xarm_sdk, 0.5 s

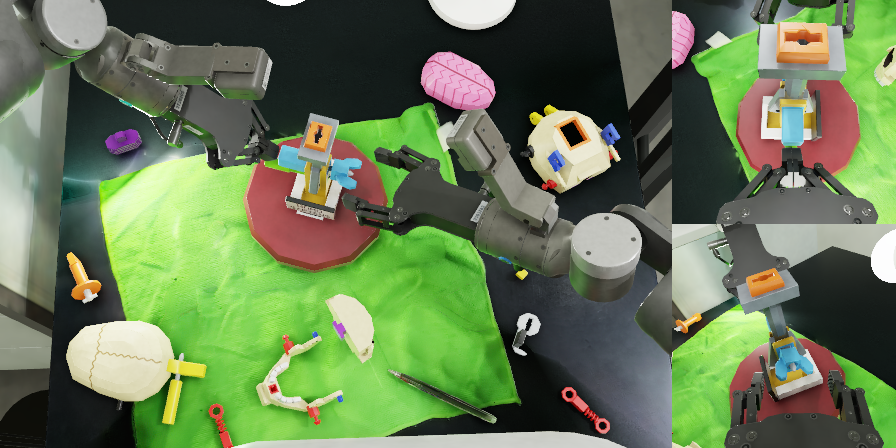R 407 -25 102, 47 81 -34, 82 -54 -16, 61. L 445 83 94, -18 -68 -71, -97 26 0, 0. Camera 105 19 891, 30 -1 -95, -3 -100 0
right.set_servo_cartesian([407.3, -25.0, 102.0, -154.9, -68.1, 33.0])
right.set_gripper_position(719)
left.set_servo_cartesian([444.6, 82.9, 94.4, -179.9, -44.9, -105.3])
left.set_gripper_position(0)

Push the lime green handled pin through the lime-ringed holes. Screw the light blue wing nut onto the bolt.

right.set_servo_cartesian([402.3, -23.7, 99.1, -214.4, -68.4, 91.7])
right.set_gripper_position(729)
left.set_servo_cartesian([444.6, 82.9, 94.4, -179.9, -44.9, -105.2])
